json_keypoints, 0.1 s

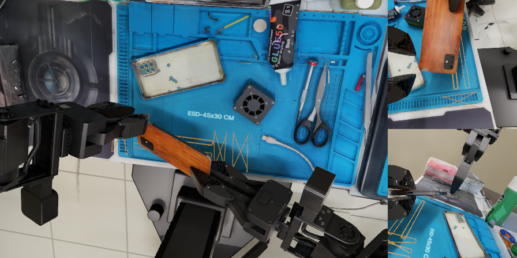R 245 -26 102, 15 93 -34, 42 -37 -83, 8. L 319 95 95, -3 -36 -93, 5 93 -36, 31. Camera 537 -91 702, -34 13 -93, 16 -97 -19
{"right": {"points": [227.3, -137.3, 142.3, 239.3, -20.6, 113.6, 251.1, -31.1, 89.9]}, "left": {"points": [322.3, 138.5, 207.1, 319.7, 119.2, 86.0, 317.3, 71.7, 104.4]}}

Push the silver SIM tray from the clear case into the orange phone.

{"right": {"points": [223.1, -134.4, 142.7, 235.5, -19.9, 107.5, 247.5, -27.3, 93.2]}, "left": {"points": [339.2, 155.9, 213.4, 324.2, 155.0, 85.7, 334.5, 69.4, 118.4]}}
